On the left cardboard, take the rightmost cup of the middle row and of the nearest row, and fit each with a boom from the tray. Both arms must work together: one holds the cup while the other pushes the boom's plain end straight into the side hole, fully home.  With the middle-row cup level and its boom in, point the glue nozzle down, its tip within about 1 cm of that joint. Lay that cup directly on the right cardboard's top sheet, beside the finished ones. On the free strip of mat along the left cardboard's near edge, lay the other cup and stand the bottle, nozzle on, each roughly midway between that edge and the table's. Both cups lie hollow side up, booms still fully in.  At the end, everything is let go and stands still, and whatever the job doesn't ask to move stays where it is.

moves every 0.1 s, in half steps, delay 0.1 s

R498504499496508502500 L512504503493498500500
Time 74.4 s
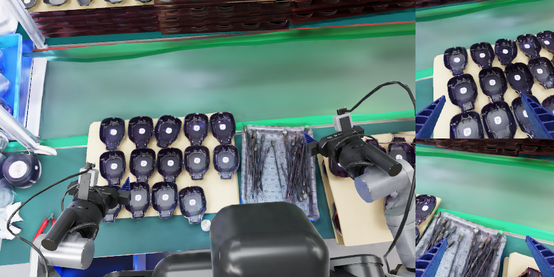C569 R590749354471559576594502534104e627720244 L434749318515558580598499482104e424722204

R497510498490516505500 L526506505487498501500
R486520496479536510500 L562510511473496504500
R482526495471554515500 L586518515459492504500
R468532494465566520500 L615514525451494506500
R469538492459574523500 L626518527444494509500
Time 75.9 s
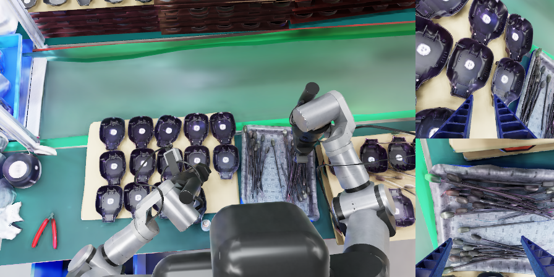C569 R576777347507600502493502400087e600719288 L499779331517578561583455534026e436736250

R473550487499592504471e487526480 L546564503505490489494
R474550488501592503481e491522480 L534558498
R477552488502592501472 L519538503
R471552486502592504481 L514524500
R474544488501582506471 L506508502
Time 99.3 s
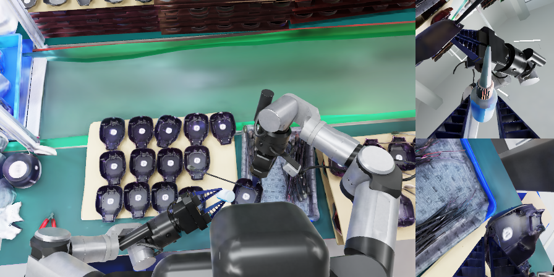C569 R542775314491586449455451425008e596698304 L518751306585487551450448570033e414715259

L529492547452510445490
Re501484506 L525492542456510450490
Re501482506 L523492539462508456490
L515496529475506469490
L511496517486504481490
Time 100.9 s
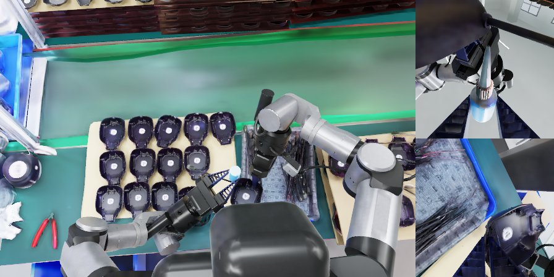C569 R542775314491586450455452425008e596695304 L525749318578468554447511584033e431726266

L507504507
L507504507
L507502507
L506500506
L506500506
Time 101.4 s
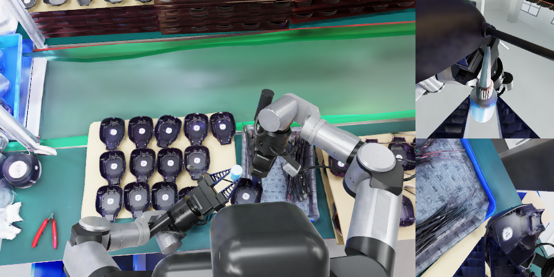C569 R542775314491586450455452425008e596695304 L527750319578468554447511584033e432727266

L506502506
L504500505
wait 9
L497498498
L493494496
L484486487
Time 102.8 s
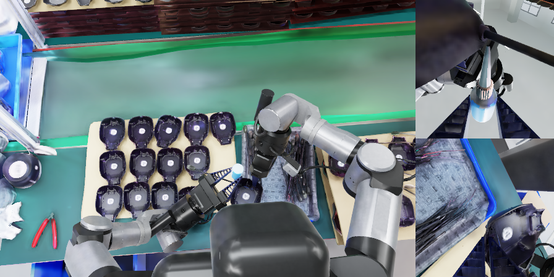C569 R542775314491586450455452425008e596695304 L527750320578468554447511584033e432726267

L476480482503500502490
R503500499 L467486469515498517490
L462492459525496531490
R523500498 L454504449541492548490
R541502496500504500492 L453514443552488560490
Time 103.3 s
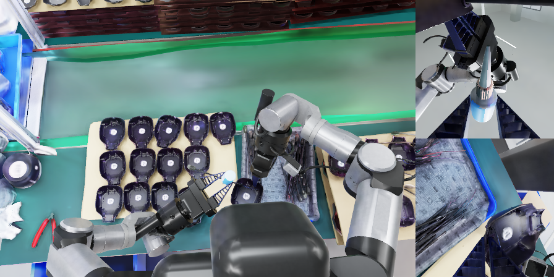C569 R543775314491586450455452425008e598695304 L519747314582474551444488582033e422719263

R571504494500506500492 L450518441557488566490
R589502491500506500492 L451516440559488567490
R605502492500506500492 L449518443562488566490e443448427
R606502490500506500492 L448520445560490565490e451452421
R609504490498508499492 L441526455563496565490
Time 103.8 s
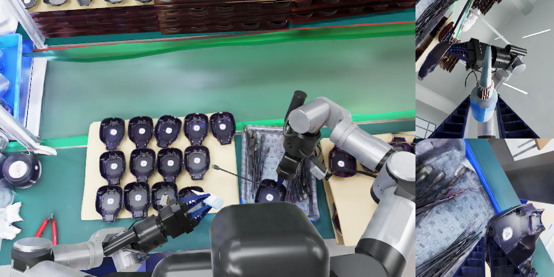C569 R564775313489586450452452427008e612692297 L506752300585497553468419549033e406706251

R609504490498508499492 L439530458565502561490
R612504489500508500492 L433538468568508561490
R612504489500508500492 L429544470568514561490
R611504491498508499492 L425548475568514564490
R611502491498510499492 L425550475567514562490
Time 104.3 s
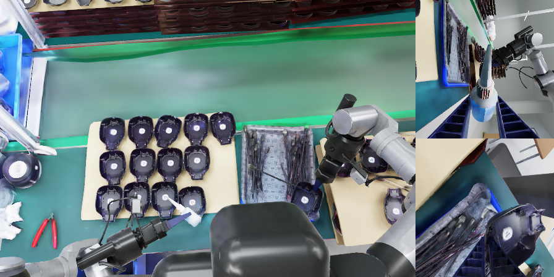C569 R592776310486586451448452429008e625688288 L490761291585513551523403487033e399695240

R614502490499510497492 L426548474567514562490
R614504490499508497492 L425548475570514562490
R606506490500508500492 L431552474563516558490
R604508491500510500492 L433556475556516553490
R588516493499508497492 L442562479546514547490e506520466
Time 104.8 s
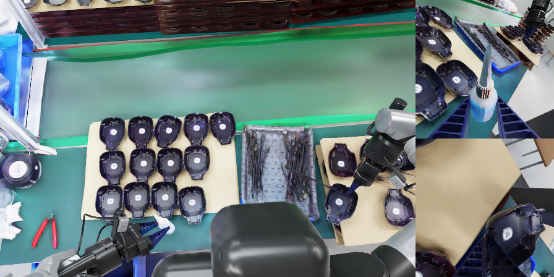C569 R619777309483586452445452432008e628688284 L472774286581527552559454433033e398691233

R573524495499506497492 L451570480538514541490e509532468
R551530495 L458568487530512534490
R540532497 L464564489525512528490
R523528498 L478550490515508517490
R517522496 L485538493508504510490
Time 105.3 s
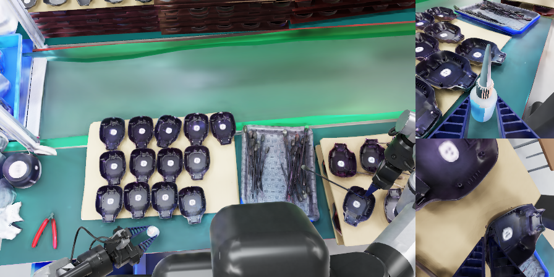C569 R634784308483586453443452433008e622695288 L462790282577536552557496418033e400698228

R511518498e459524523 L493526496504502505490
R506514499e475516512 L497520498
R503508499 L499514497
R502506501 L501508496
R503504499 L501504496
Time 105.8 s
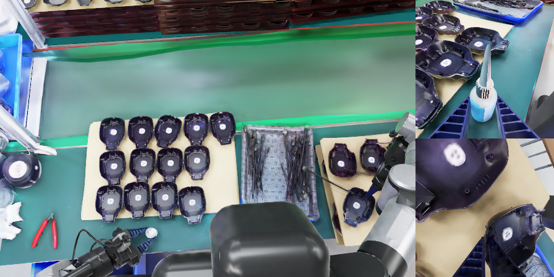C569 R635788308483587453442453434008e615700292 L460795282576537552557500418033e402703228

L502502497
L502500497
L502500497
L501500496
hold
hold
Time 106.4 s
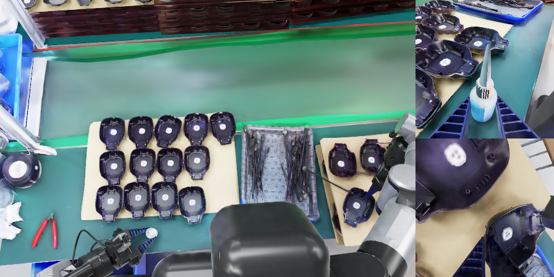C569 R635788307483587453442453434008e615700292 L460795282577537552556500417033e402703228

hold
hold
R500500500500500500514 L501500498500500500531
R500500500500500500512 L500500500500500500531
R500500500500500500510 L500500500500500500527
L500500500500500500508
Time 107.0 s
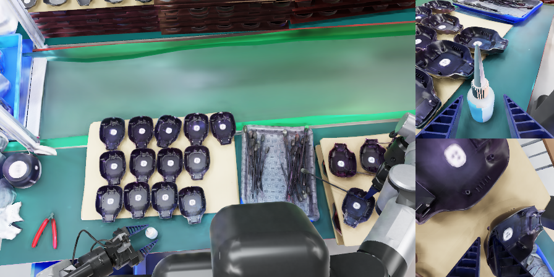C569 R635788307483587453442453434018e615700292 L460795282577537552556500417059e402703228

hold
hold
hold
R502494504501500498500 L500492500499500502500
R504488505502500497500 L500482500498500503500
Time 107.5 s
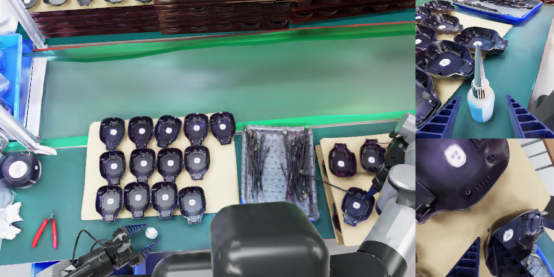C569 R635788307484587453442453434019e614699293 L460795282577538552556500417063e401701228

R506470513508502491500 L503460502492498509500
R510458518513502487500e612416423 L507442504487496513500
R481458529518514480500e656390389 L524434511475492512500
R445460541524522482500e689380360 L539440513466488511500
R391470553529536478500e692392351 L555450522457482510500
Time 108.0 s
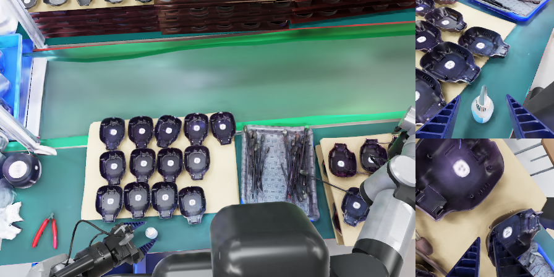C569 R638782310488587453436457436019e608696299 L461785283569554549561494421063e397686229

R354480556531546475500e692406344 L563462524452476512500
R323488556536552471500e692424344 L567470525453472510500
R307490551541558467500e693440346 L566476524456468509500
R296492549546560463500e691454352 L561492528461460513500
R292490544552562460500e689468363 L563502531465454513500
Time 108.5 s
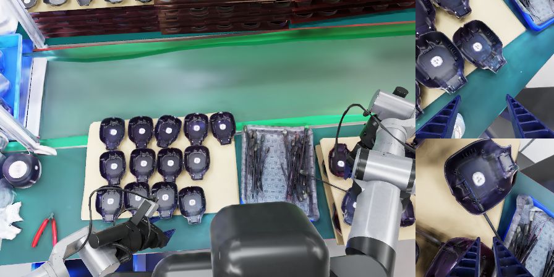C569 R615781322485585450415463462019e602689304 L474780287550579535580473447063e399690227

R291490539559562460500e683480376 L567514529471448515500e583680535
R292490534565564459500e677492393 L567522525476448518500e609672556
R303500525569560464500e672504404 L563530513483450522500
R314510518573556469500e666514417 L555534507487454527500
R339530510576550475500e663524425 L544536495490462527500
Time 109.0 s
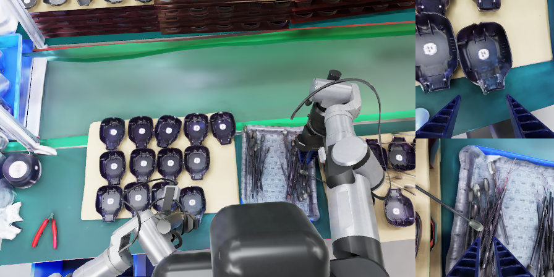C569 R579783335494587451400492497019e587693307 L488788292514594532599485500063e424730235

R353546507574548481500e658530433 L535532494495470526500
R373550496570538491500e661530440 L522524493497480519500
R413538487562524500500e674524449 L515516495497488512500
R469520482555518500500e696514456 L504508501498494506500
R479508477550510504500e701512459
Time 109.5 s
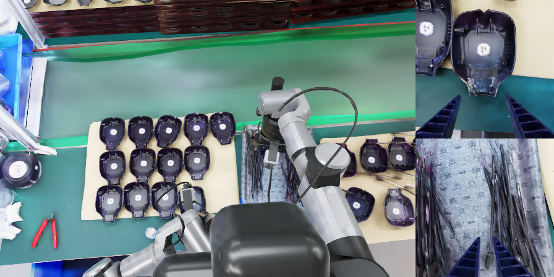C569 R556795341499593464402507520019e573701306 L493793291495595530598500517063e442740242

R494500480547508504500e707508460 Le495496511
R494500480547508504500e707508460 Le495496511
R493500478547508504500e707508460
R491500477547508504500e707508460
R491500477547508504500e707508460
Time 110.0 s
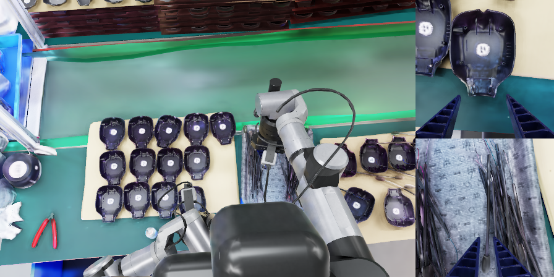C569 R555795341499593464402507521019e572701305 L493793291495595530598500518063e442740244

R491500477547508504500e707508460
R491500477547508504500e707508460
R491500477547508504500e707508460
R491500477547508504500e707508460
R491500477547508504500e707508460
R491500477547508504500e707508460
R491500477547508504500e707508460
R491500477547508504500e707508460
R491500477547508504500e707508460
R491500477547508504500e707508460
R491500477547508504500e707508460
R491500477547508504500e707508460
R491500477547508504500e707508460
R491500477547508504500e707508460
R491500477547508504500e707508460
R491500477547508504500e707508460
R491500477547508504500e707508460
R491500477547508504500e707508460
R491500477547508504500e707508460
R491500477547508504500e707508460
R500500500500500500500e500500500
R503500499e500498500
R507500500498504499500e502498501
R514498500499504497500e502496501
R513496502499506497500e508494503
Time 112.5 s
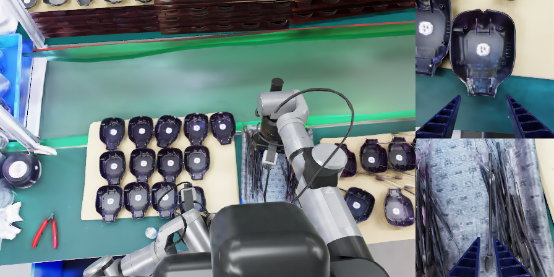C569 R556795342499593464403508523019e572701306 L493793291495595530598500518063e442740244

R518498502499506497500e505494503
R522498503499508494500e502492504
R527494503499510494500e505490503
R529492507502510494500e508490505
R531490511502510494500e507488504
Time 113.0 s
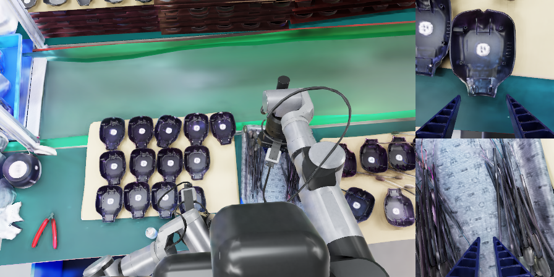C569 R561794343499593464405511531019e573699306 L493793291495595530598500518063e442740244

R530490512502510494500e493490503
R531488518503512492500e492490505
R532482523504512493500e497488505
R530480527506512494500e501484506
R530476531508512495500e504482505
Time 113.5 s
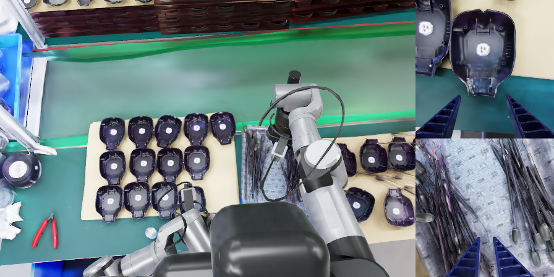C569 R568791347499594467410514541019e574697307 L493793291495595530598500518063e442740244

R530474534509512494500e503482507
R525472538510510495500e499482504
R520470539510508495500e497484505
R516466541512508496500e493486503
R509464542511506498500e493488503
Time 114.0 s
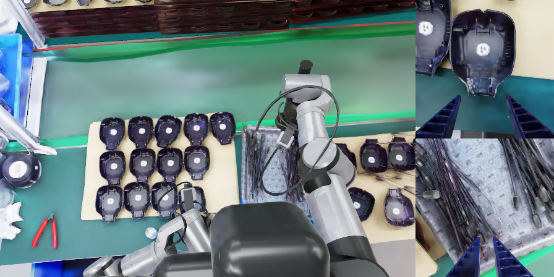C569 R574785356500597475415513551019e574693308 L493793291495595530598500518063e442740244

R502464542513502499500e492492502
R495464540512500500500e490496501
R489464538512500500500e488500500
R483464534512498500500e487506498
R478468526507494500500e494506498
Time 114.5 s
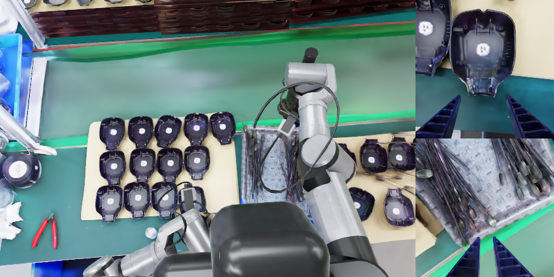C569 R573776366499599485416508554019e573690309 L493793291495595530598500518063e442740244

R484472521507490497500e506504499
R489480510504488493500e507510497
R482484505502488494500e507514497
R479488499500486493500e507504500
R482492491497486493500e507504500
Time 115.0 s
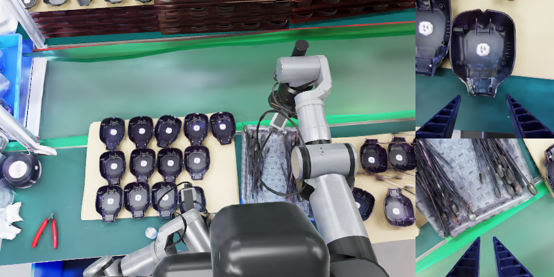C569 R564769370498599489412504547019e570691309 L493793291495595530598500518063e442740244

R480498482496486495500e507512497
R482504476494486494500e507514497
R478508471492486495500e501508498
R481510466489488495500e498502499
R483512463489488495500e503506499
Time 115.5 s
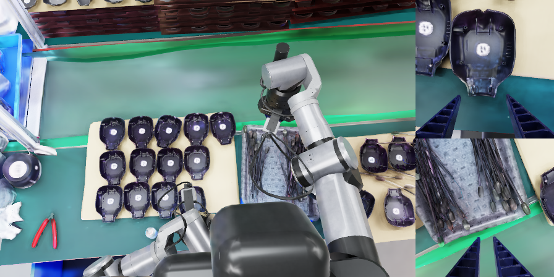C569 R558770365501599484407507537019e571692309 L493793291495595530598500518063e442740244

R488514459489488495500e508510498
R493516460489490495500e507510497
R496516459487492494500e501506498
R496516459486492496500e498504499
R499514461488494497500e503506499
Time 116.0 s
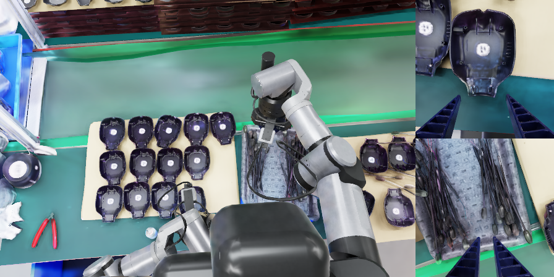C569 R554774354506596473405514528019e571693308 L493793291495595530598500518063e442740244

R501512465491494496500e507506497
R502510468491496496500e506506499
R502510475492496497500e498502499
R500508481494498498500e497502501
R502504489e497500501
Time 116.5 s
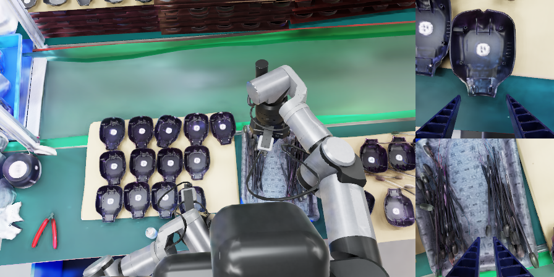C569 R554776347509594467404517524019e572694308 L493793291495595530598500518063e442740244

R502500494e497500501
R502500497
Re493498500
hold
hold
